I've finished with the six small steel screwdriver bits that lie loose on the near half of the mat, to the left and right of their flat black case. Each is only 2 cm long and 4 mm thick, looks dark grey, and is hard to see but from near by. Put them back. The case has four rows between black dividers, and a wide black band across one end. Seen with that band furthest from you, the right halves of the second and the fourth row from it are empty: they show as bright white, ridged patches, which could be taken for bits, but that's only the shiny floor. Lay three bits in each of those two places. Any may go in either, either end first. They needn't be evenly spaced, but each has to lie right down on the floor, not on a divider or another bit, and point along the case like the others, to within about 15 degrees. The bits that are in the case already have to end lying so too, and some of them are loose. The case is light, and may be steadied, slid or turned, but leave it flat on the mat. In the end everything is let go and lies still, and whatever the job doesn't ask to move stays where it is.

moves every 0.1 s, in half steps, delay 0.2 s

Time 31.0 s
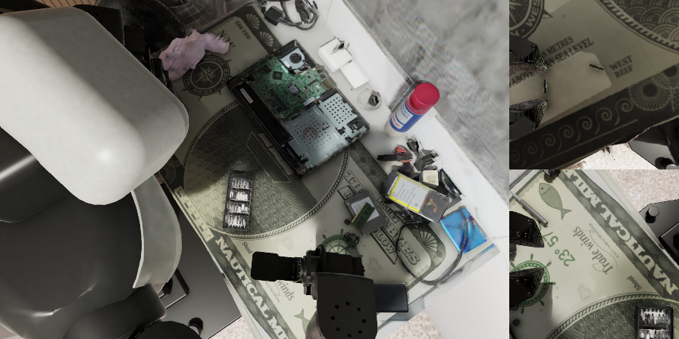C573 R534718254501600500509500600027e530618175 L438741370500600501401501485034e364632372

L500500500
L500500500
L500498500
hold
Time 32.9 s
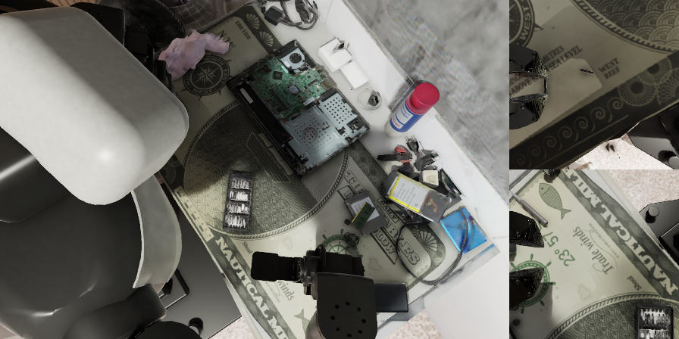C573 R534718254501600500509500600027e530618175 L444736363499600502400499505018e368635374

L591488403497570498500
L591490405498568499500
L594490405498568496500
L593492406498568496500
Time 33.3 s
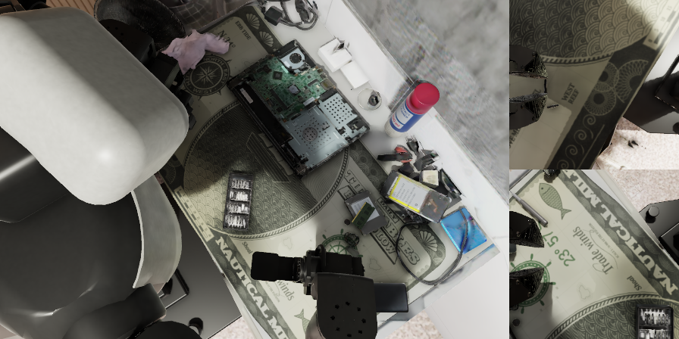C573 R534718254501600500509500600027e530618175 L459733344499600501416498554018e382651372

L590494407499568497500
L591496405499570497500
L590498404498570499500e657522491
L590502407500570500500e667500490
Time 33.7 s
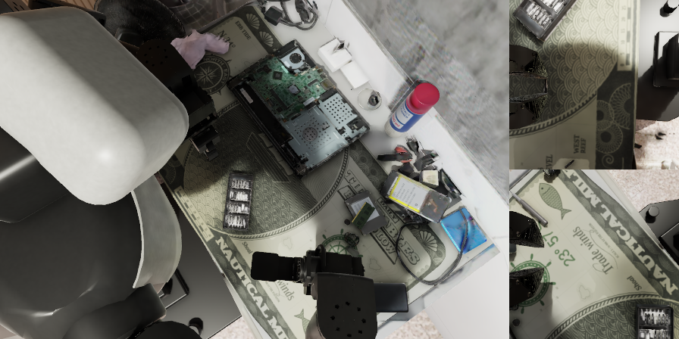C573 R534718254501600500509500600027e530618175 L476732325500600500453500588018e406664367

L589504413503570499500
L571506428501556498500
L553508446501542498500e605472481
L531512467500526500500e572470496
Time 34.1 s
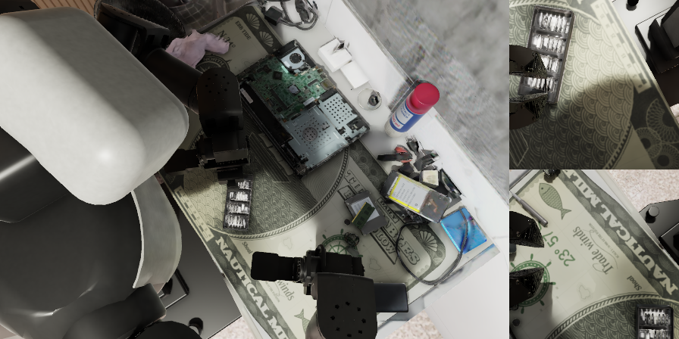C573 R534718254501600500509500600027e530618175 L493734306500600499500501600018e436665362

L523512486503516499500
L509508496503506499500
L505500496
hold
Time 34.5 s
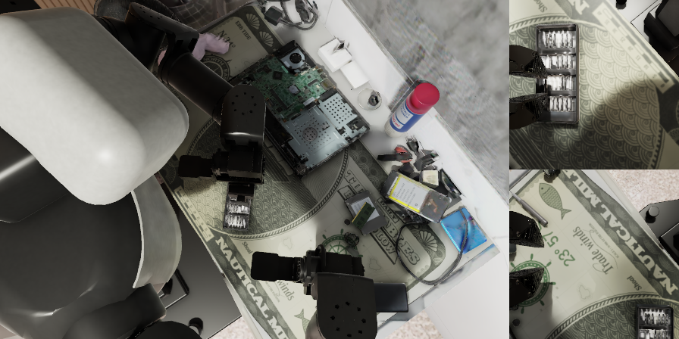C573 R534718254501600500509500600027e530618175 L497736303500600500510500599018e446662360

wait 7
L503504495
L505508491
L501510494
L498510499e513486510
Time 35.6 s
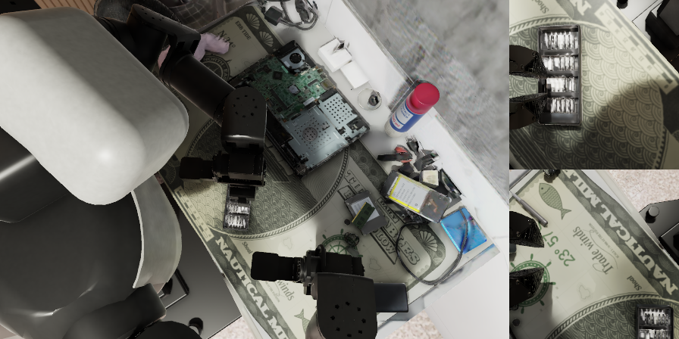C573 R534718254501600500509500600027e530618175 L498736302500600500510500599018e447662360

L497506501e512486512
L498502508
L498502503
hold
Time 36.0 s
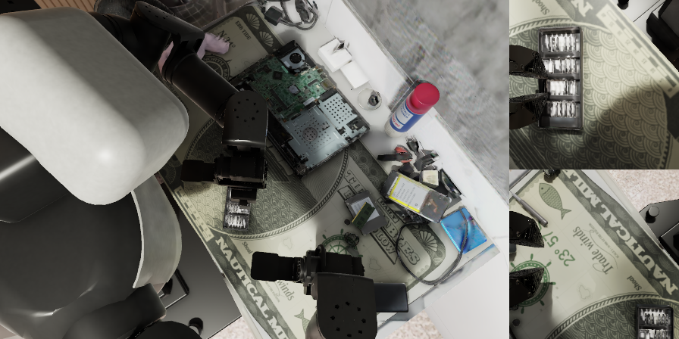C573 R534718254501600500509500600027e530618175 L498737301500600500510500599018e448660360

hold
hold
L498502503
L498500503
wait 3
